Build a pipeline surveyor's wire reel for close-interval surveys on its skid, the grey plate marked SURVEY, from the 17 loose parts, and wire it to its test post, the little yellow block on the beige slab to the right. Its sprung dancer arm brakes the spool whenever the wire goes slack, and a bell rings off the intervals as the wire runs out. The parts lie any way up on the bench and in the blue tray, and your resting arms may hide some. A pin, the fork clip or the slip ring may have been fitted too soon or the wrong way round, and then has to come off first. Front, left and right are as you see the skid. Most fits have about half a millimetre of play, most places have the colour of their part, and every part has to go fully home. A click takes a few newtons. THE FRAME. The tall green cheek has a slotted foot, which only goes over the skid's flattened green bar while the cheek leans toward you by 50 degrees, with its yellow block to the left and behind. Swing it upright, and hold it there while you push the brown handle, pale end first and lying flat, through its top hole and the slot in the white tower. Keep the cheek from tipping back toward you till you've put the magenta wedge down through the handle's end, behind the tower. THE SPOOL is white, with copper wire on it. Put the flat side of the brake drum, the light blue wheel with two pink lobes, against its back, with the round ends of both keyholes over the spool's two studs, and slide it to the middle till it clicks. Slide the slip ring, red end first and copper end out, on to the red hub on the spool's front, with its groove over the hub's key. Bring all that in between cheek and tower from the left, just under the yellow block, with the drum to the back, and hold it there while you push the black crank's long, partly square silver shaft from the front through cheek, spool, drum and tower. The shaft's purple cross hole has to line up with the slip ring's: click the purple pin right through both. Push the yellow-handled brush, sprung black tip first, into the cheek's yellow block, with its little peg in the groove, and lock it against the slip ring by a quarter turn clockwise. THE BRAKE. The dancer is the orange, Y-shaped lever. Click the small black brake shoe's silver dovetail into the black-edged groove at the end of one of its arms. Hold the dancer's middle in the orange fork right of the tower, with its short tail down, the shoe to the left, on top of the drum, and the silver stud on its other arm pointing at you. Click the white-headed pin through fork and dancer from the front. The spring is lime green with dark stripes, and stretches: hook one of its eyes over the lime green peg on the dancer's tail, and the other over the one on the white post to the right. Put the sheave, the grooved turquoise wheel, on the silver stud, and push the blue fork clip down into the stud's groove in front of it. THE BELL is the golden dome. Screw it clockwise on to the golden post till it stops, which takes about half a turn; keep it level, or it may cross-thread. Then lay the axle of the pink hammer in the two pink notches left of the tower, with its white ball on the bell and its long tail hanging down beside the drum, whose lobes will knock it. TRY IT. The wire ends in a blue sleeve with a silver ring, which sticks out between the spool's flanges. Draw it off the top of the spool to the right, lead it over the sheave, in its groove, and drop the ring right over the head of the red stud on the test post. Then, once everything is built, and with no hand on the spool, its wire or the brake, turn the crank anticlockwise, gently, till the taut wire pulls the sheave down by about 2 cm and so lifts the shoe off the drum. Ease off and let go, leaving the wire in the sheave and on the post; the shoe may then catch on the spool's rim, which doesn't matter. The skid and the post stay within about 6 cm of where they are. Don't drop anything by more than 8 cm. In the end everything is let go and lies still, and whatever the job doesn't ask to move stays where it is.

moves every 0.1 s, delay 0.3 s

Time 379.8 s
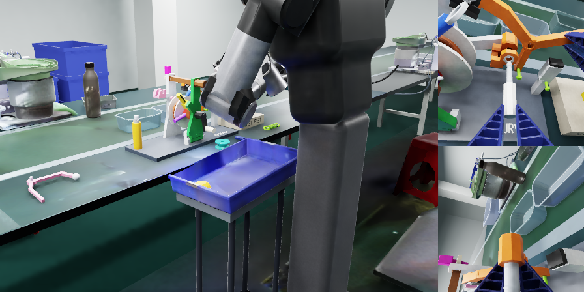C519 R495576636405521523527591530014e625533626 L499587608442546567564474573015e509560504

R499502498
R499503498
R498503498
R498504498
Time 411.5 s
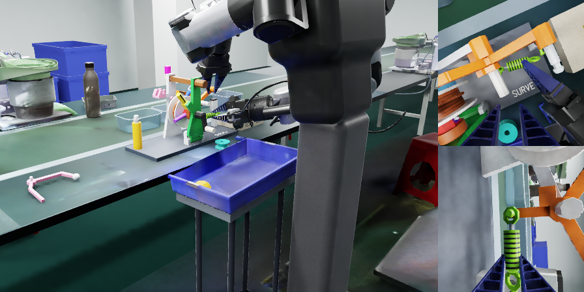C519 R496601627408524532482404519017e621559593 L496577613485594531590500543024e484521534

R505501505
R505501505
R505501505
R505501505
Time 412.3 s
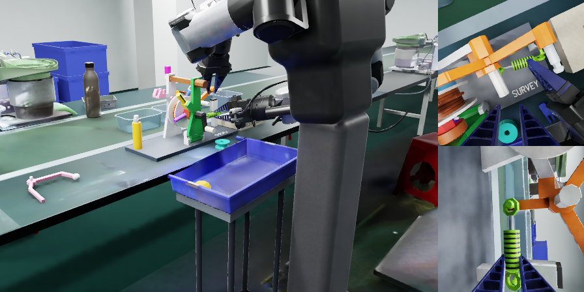C519 R498601629408524532482404519017e623559594 L496577613485594531590500543024e484521534

R503501504
R503501503
R503501503
R503501503
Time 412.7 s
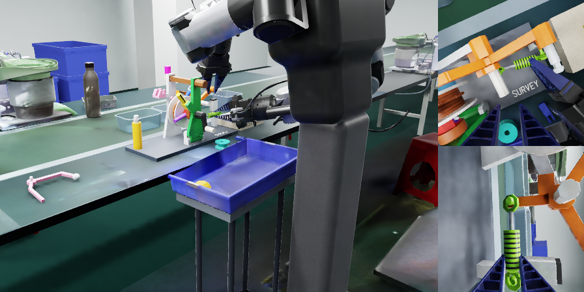C519 R499601629408524532482404519017e623558594 L496577613485594531590500543024e484521534

R503501503
R502500502
R501500502
hold
hold
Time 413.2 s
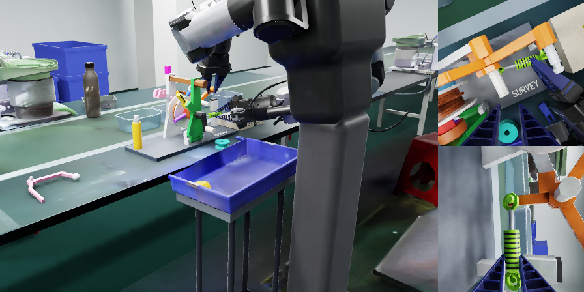C519 R499601630408524532482404519017e624558594 L496577613485594531590500543024e484521534

hold
R499500501499496500490
R498500502498492501490
R498500504499491501490
R498500503500494500490
R497499501501495499490
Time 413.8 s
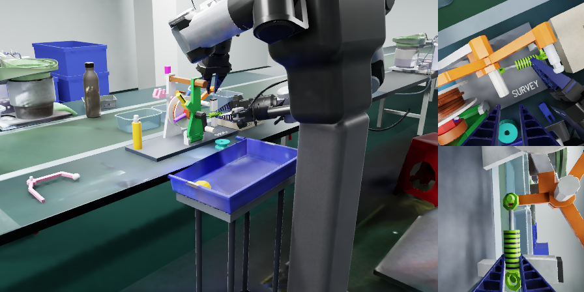C519 R499601630406524526481404520018e624557596 L496577613485594531590500543024e484521534

R497500501501495500490
R497500501501494500490
R496500501501494499490
R497500501500496500490
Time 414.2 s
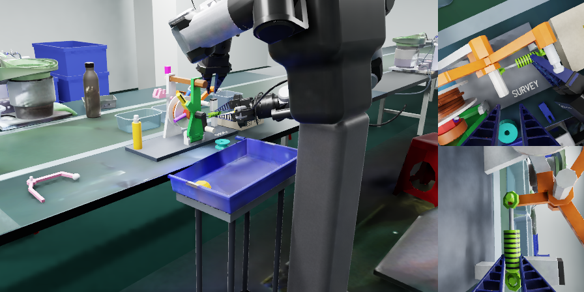C519 R498601631405523519480404519018e624554603 L496577613485594531590500543024e484521534

hold
hold
hold
hold
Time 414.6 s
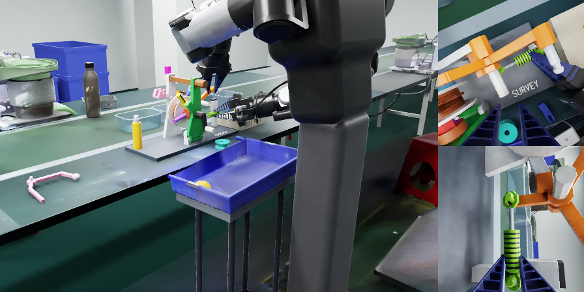C519 R498601632404523514479404518018e622550610 L496577613485594531590500543024e484521534

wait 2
R499500499500499500514
R500500499500499500512
R501500500501500499509
R500501497
R499500498
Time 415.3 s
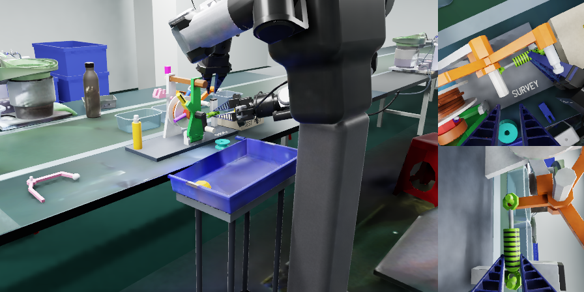C519 R497601632404523514479404517028e622549611 L496577613485594531590500543024e484521534

hold
R503500500
R505499499
R506499499
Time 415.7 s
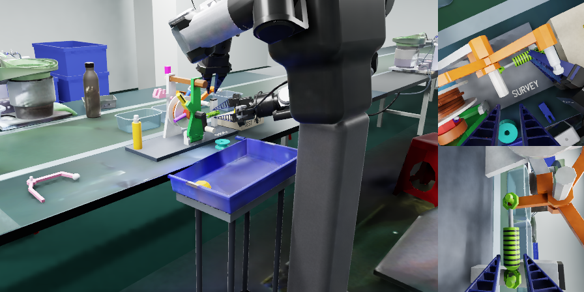C519 R497601632404524513479404517028e622550611 L496577613485594531590500543024e484521534

R505499500
R505499500
R504499499
R504500500
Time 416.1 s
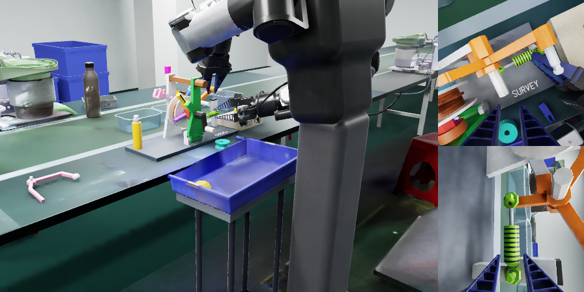C519 R499601632404524513479404517028e624549611 L496577613485594531590500543024e484521534

R504499501
R504499499500500500500
R503500499
R503500500
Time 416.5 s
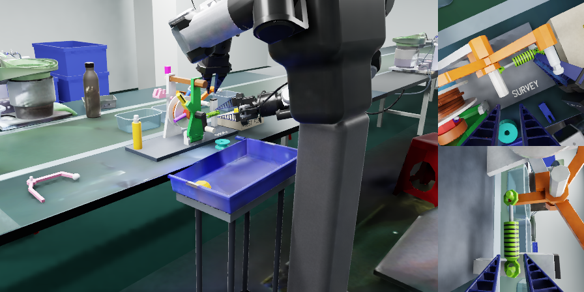C519 R501600632404524514479404517028e625549611 L496577613485594531590500543024e484521534

R504500499
R504499499
R504499499
R504499500500501500500
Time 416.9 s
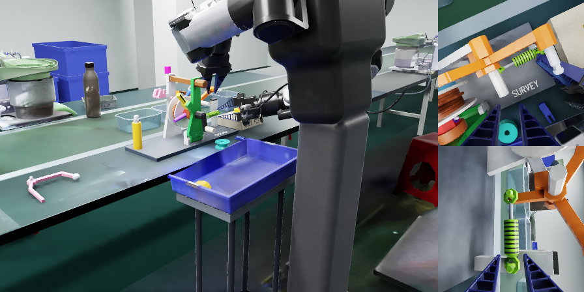C519 R502600632404523514479404517028e626548611 L496577613485594531590500543024e484521534

R503500500
hold
hold
hold
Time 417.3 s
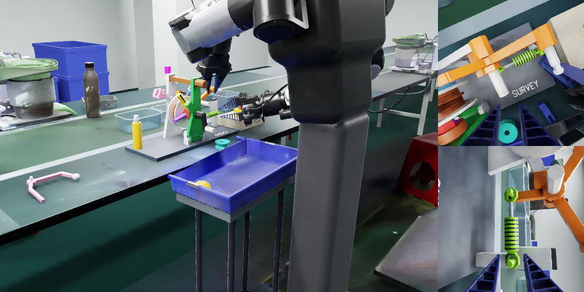C519 R504600631404524514479404517028e628548611 L496577613485594531590500543024e484521534

hold
hold
R500499499499500500500e499498503
R498499496496500501500e499497504
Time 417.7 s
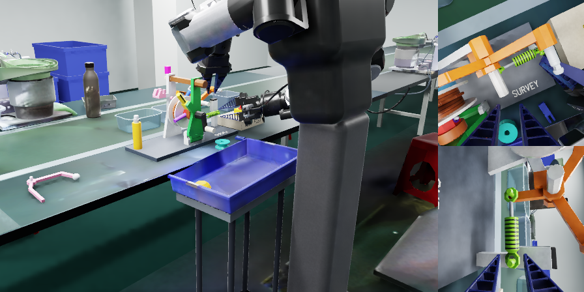C519 R503600631404524514479404517028e628548610 L496577613485594531590500543024e484521534

R496498492492499501500e498496506
R495499487489499501500e497495507
R495498483486499500500e497494509
R495499479482499499500e497493510
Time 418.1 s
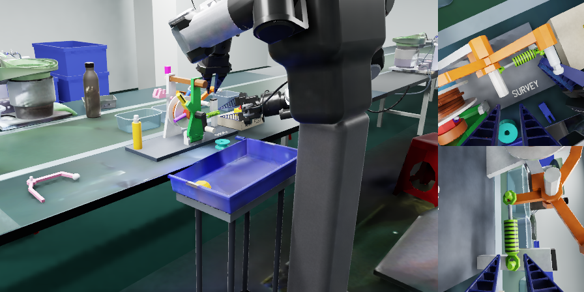C519 R503600630404523513480405522028e627547611 L496577613485594531590500543024e484521534

R495499476480498499500e496491512
R497502473478499498500e495490513
R500504471477499496500e495489513
R503504469477499495500e495489513
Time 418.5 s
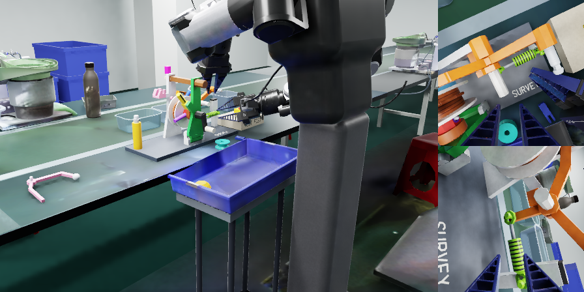C519 R501599621404526505479414547028e626544615 L496577613485594531590500543024e484521534

R506506469476500494500e496488513
R509508468475500493500e495488512
R512509469476501491500e496487512
R514509471478501490500e496487511
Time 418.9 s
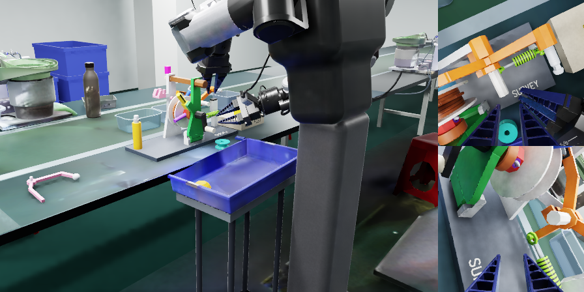C519 R502601609406533495474438574028e624540620 L496577613485594531590500543024e484521534

R515508472479501490500e497488510
R517508475480502490500e497488509
R517507477483502490500e498489508
R517507481486502491500e498490507
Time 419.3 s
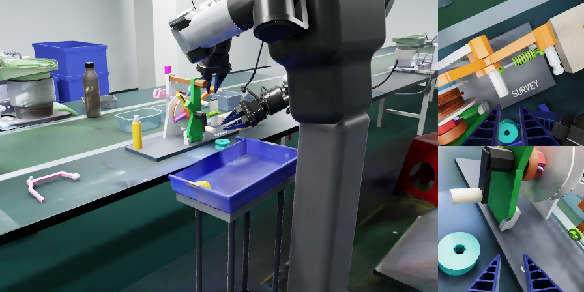C519 R506605598410541485470466589028e623536624 L496577613485594531590500543024e484521534

R514505485488502493500e499492506
R511504490492501494500e499494504
R507502494495501496500e500496503
R503501498e500498501
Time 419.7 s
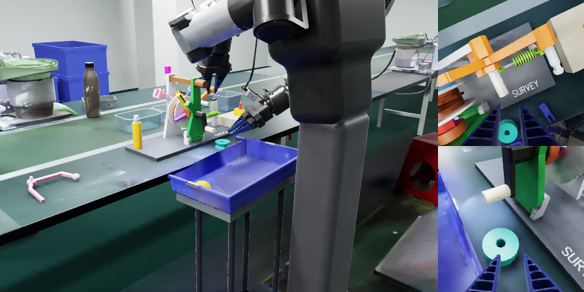C519 R513608589415548477471495596028e622532627 L496577613485594531590500543024e484521534

R502502501
R502501502
R501501502
R501501501
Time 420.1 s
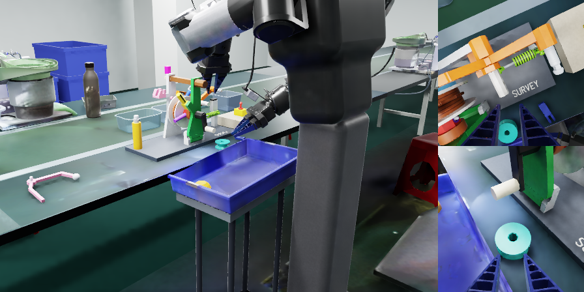C519 R515608587417549475471500596028e622531628 L496577613485594531590500543024e484521534

hold
hold
hold
hold
R497502500500500500521
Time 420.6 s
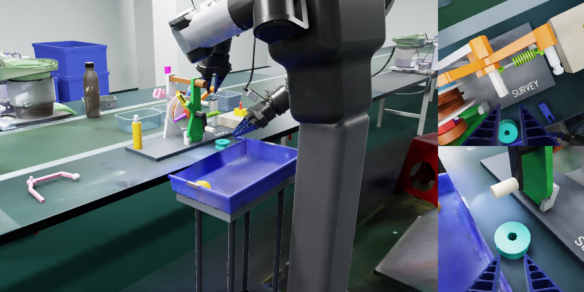C519 R515608587417550475472500596028e621531628 L496577613485594531590500543024e484521534

R493504499500500500521
R491505497500500500530
R491506497500500500520
R490506497500500500511
R489507497
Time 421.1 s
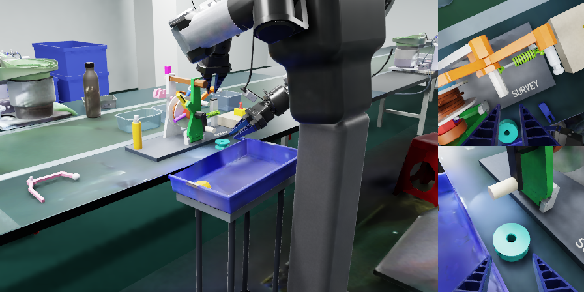C519 R513609587417550475472500596057e619532628 L496577613485594531590500543024e484521534

R489507497
R489507497
R489507497
R489507497
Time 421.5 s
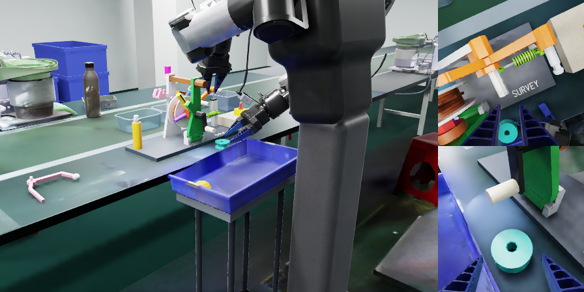C519 R509612586417550475472500596067e615535627 L496577613485594531590500543024e484521534

R493505498
R497502498500500500460
R500501499500500500460
R500500499500500500460
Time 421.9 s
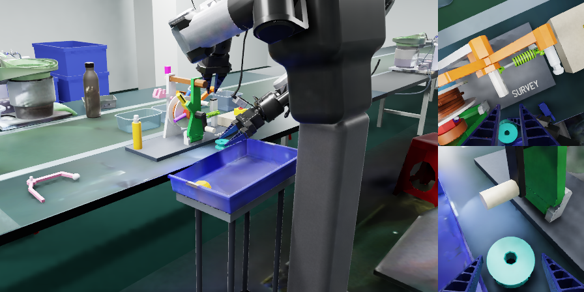C519 R505614585417550475472500596067e612537626 L496577613485594531590500543024e484521534

R500500499500500500460
R500500499500500500460
R500500499500500500460
R500494499
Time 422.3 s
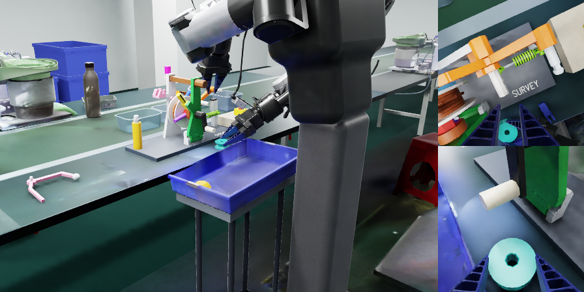C519 R505614585417550476472500596052e611537626 L496577613485594531590500543024e484521534

R500488499
R499485501
R500486501
R500486500
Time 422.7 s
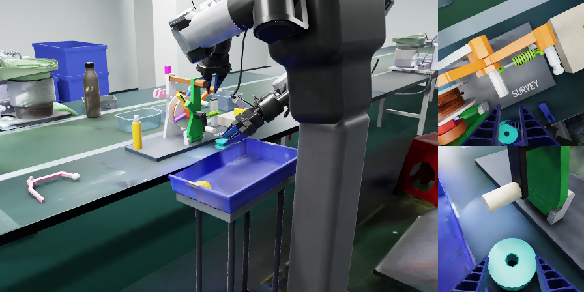C519 R505612584417550476472500596052e611536627 L496577613485594531590500543024e484521534

R500485500
R499485500
R500486501
R500492501
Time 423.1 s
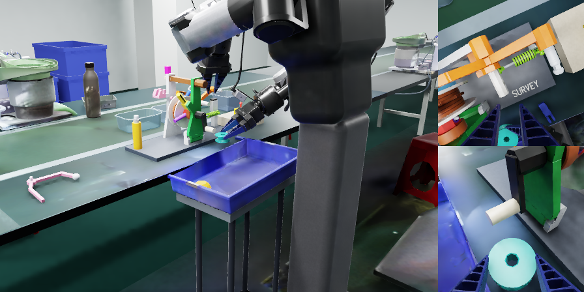C519 R505607584417550476472500596052e610532629 L496577613485594531590500543024e484521534

R500498501
hold
hold
L499493502501502503500e498494501
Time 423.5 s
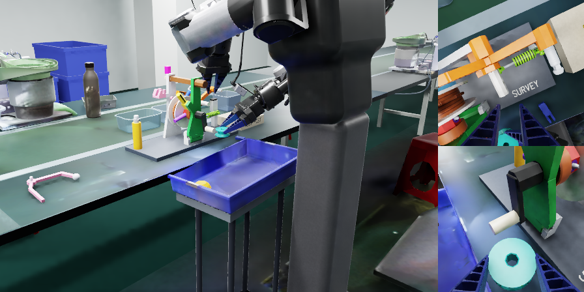C519 R505603584417550475472500596052e610529631 L496577613485594531590500543024e484521534

L497476504504505510500e492481501
L498458504508509518500e486465500
L499452498509513523500e484454498
L500457490507514523500e486452495
L500468486505511518500e490458494
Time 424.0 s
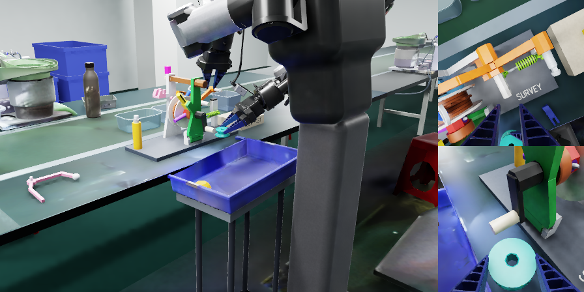C519 R505603584417550475472500596052e610529631 L494568614475589538592510538024e482513534

L501482489503507511500e494473495
L501494495501503505500e498489498
hold
hold
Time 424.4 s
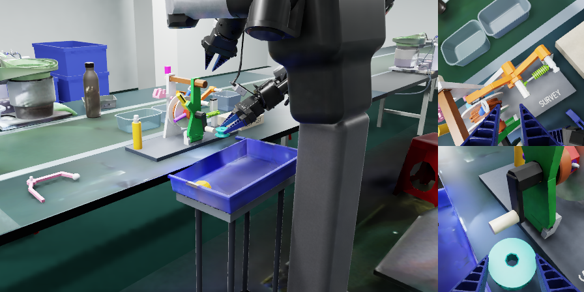C519 R505603584417550475472500596052e610529631 L494555611461578549592530527024e477499533

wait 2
R498496502502499501490e500498501
R494488508507495506490e505498501
R490477516515491512490e513498500
R491471525523488516490e520498499
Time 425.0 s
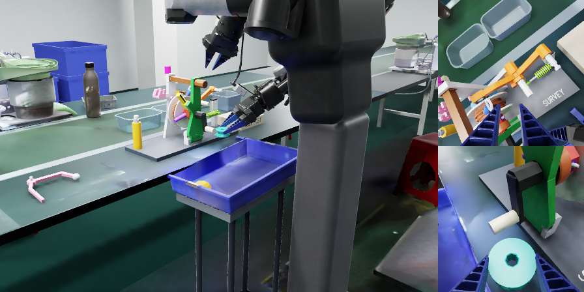C519 R505603585417550476471499596052e611529631 L494554610459576550591532526024e477497532

R494466531529486518490e525496498
R499467537535484518490e528494498
R505471540539484516490e528493497
R511477540542484513490e528491497
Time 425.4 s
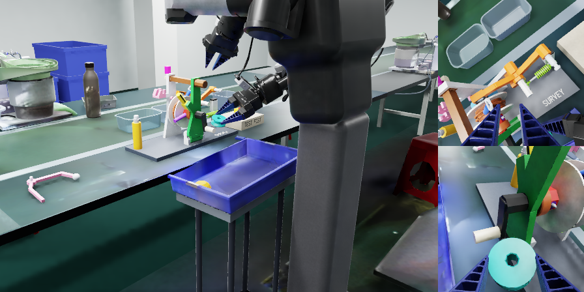C519 R501593592412540474460467585052e616528631 L494554610459576550591532526024e477497532

R516484538543484510490e526489497
R519490536540485506490e523489496
R519495532534487503490e519490497
R516498526526490501490e514492497
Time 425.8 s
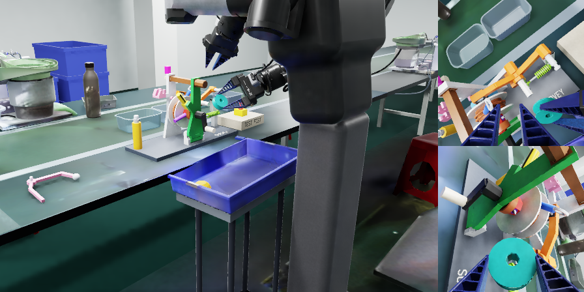C519 R504582607411536474456418537052e627524630 L494554610459576550591532526024e477497532

R510500516515495500490e508495498
R503499506506499500490e503498499
hold
hold
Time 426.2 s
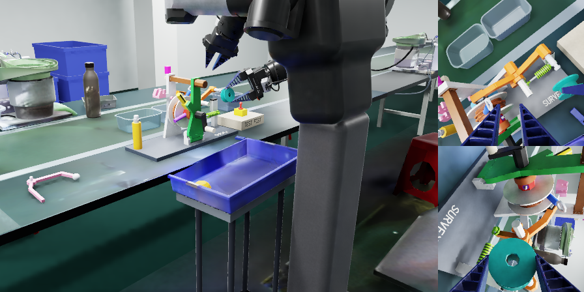C519 R512581620414545477457411487052e635521629 L494554610459576550591532526024e477497532

hold
hold
hold
hold
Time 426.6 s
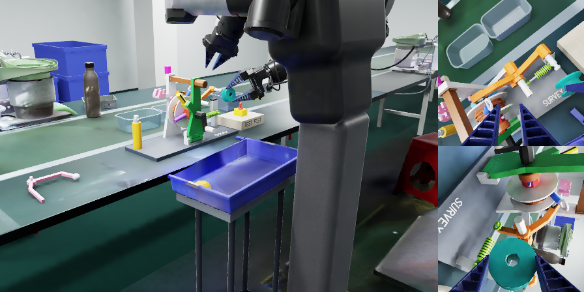C519 R512581620414545477457411486052e635520628 L494554610459576550591532526024e477497532

R498498501503497501490e501507496
R493495504512492504490e500517492
R490494510518491506490e499522489
R493496511514494505490e499518491
R498498507505498502490e500508496
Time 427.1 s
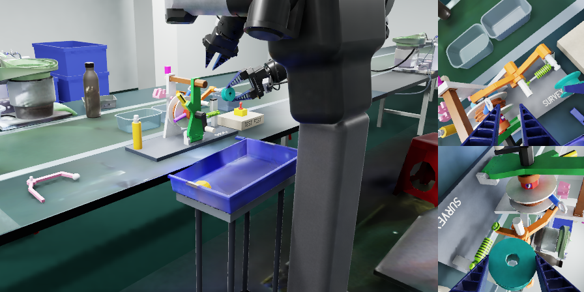C519 R511580620414545476459411479052e635522628 L494554610459576550591532526024e477497532

R500500502
hold
hold
hold
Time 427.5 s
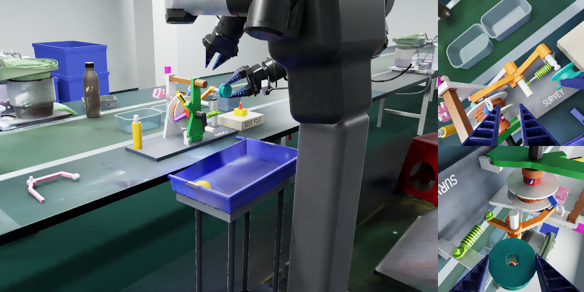C519 R509578623413544476466414463052e635528625 L494554610459576550591532526024e477497532

R499501501
R498502501
R497500502
R496500502
R496500502
R497501501
